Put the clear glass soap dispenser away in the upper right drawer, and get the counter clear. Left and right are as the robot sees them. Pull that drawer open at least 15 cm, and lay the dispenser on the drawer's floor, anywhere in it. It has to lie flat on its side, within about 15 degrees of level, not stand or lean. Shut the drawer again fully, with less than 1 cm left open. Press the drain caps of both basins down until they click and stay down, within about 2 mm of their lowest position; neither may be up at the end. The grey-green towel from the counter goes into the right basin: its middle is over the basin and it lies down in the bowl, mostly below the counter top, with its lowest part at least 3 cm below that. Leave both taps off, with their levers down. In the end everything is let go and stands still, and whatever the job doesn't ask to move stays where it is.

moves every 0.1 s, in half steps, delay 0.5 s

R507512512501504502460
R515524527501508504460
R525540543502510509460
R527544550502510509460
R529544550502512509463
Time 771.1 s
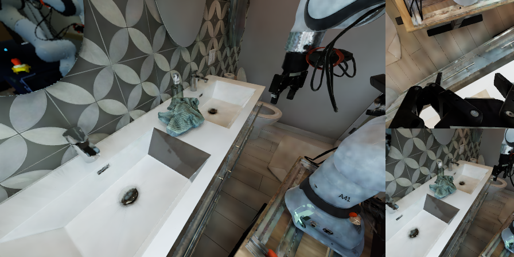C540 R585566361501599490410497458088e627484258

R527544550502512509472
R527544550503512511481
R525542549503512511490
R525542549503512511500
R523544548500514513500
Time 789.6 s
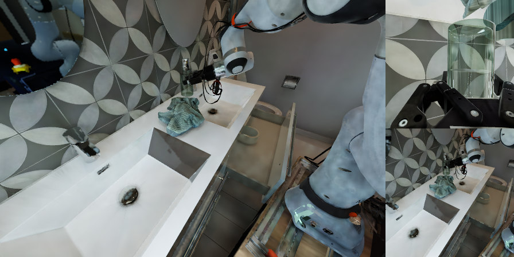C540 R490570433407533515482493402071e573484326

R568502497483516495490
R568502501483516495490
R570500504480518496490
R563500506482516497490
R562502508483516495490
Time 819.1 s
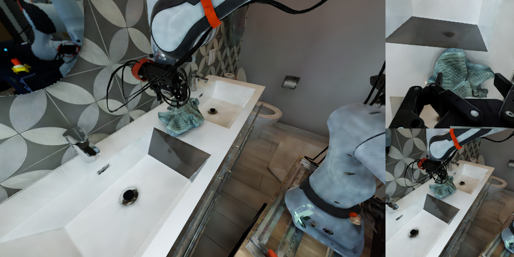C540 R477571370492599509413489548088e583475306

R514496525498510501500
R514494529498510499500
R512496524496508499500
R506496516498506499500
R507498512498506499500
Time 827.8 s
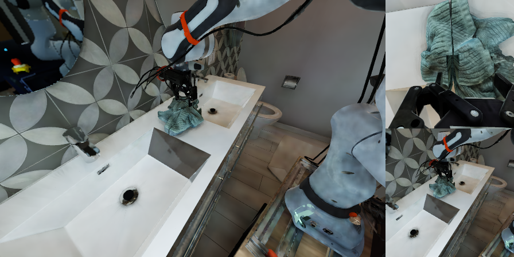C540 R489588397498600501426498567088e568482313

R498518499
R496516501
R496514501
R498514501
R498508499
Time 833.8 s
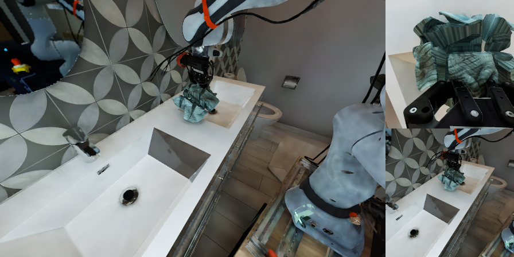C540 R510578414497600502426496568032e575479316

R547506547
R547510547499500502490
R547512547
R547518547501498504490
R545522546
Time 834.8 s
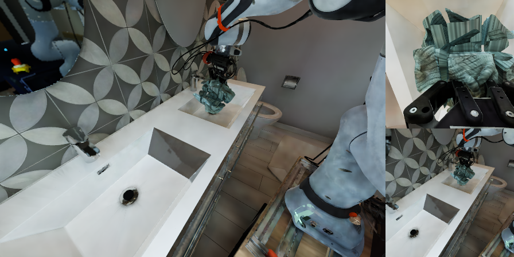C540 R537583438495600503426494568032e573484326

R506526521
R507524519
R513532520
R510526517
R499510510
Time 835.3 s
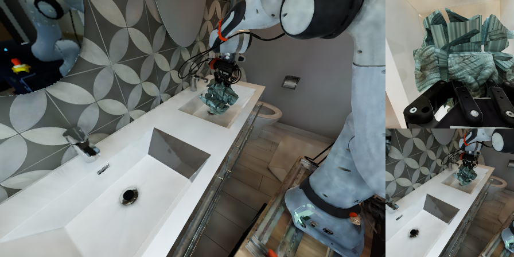C540 R546593449495600503426494567032e569490334

R502508509
R504512509
R505516510
R503512511
R502510509
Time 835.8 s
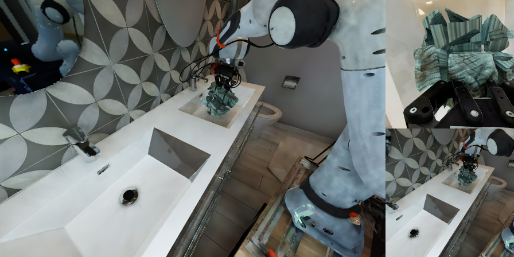C540 R549599453495600503426494567032e567494338

R504512509
R502510507
R501504504
hold
hold
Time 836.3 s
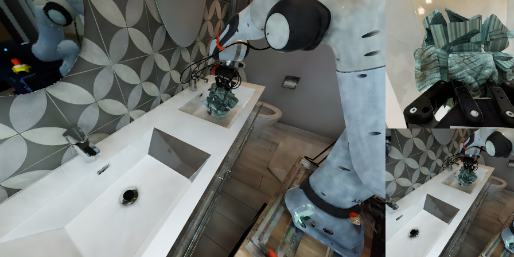C540 R550601454495600503426494567032e566496340

hold
R500506500
R500512500
R500514500
R499516502
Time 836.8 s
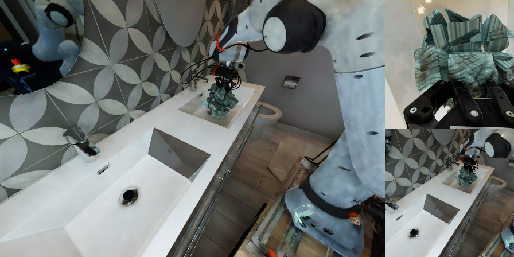C540 R550603455495600503426494567032e566497341

R499516502
R499514502
R499514502
R499514502
R501516502
R502520501
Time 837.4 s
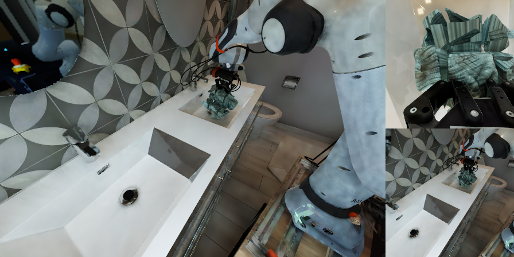C540 R550605455494600503426494567032e565498342

R502524499
R500500500
R500500500500500500490
hold
hold
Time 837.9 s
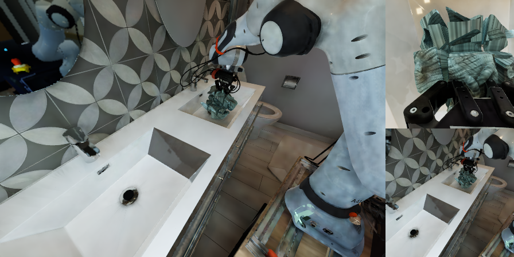C540 R550607456494600504426493567032e565499342

hold
hold
R500502500500500500540
R500502500500500500540
R500500500500500500540
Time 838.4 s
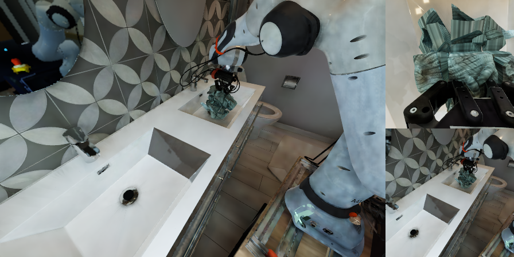C540 R549607456493600504426492567032e565499342

R500500500500500500540
R499498502500500500540
R500498500500500500532
R500498500500500500524
R500500500500500500515
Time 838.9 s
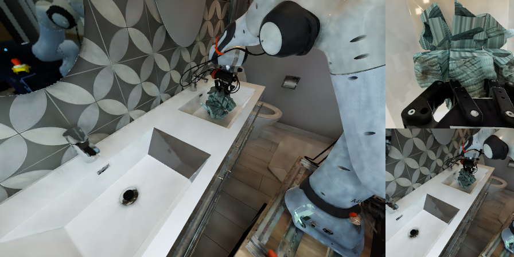C540 R549608456493600504427492567043e565499342

R502468499500500500507
R505436497
R517398486
R528390477
R542396469
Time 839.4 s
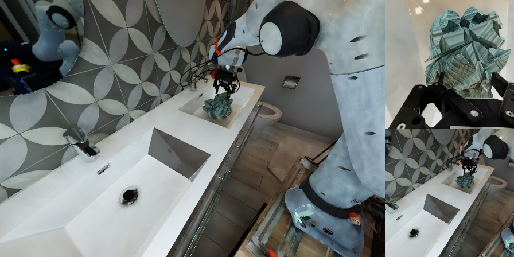C540 R549607456493600504427492567084e565498342

R548402464
R540426470
R530446477
R514482489
R504498495
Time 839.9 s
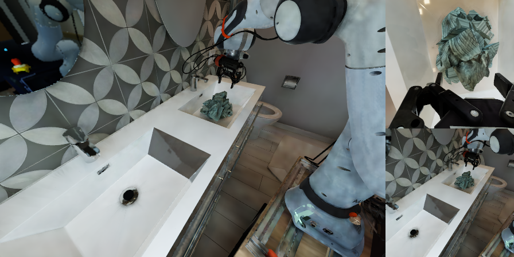C540 R553587454493600504426492567088e570491336

hold
hold
hold
hold
hold
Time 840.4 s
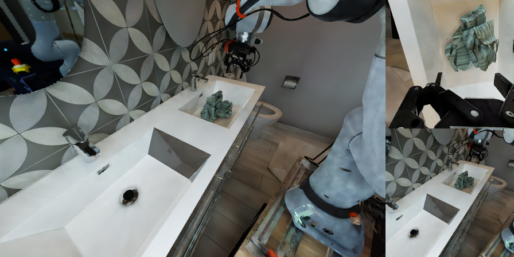C540 R561572449493600504426492567088e577483329

hold
hold
hold
hold
hold
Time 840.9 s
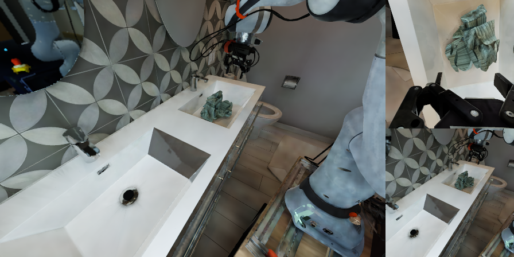C540 R561572448493600504427492567088e577483329

hold
hold
hold
hold
hold
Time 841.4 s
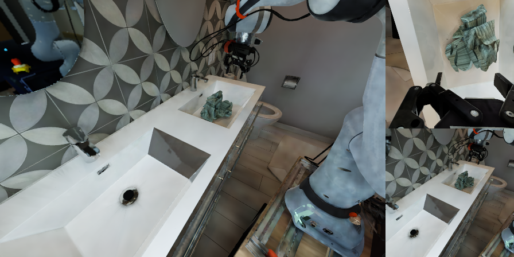C540 R561572448493600504427492567088e577483329

done
